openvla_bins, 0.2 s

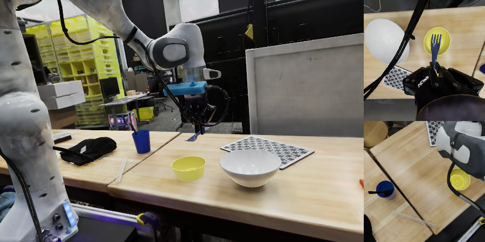R 64 33 798, 14 96 26, -85 -2 52, 15. Camera 371, -13 -96 -23

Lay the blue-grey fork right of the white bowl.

162 128 103 128 124 127 1
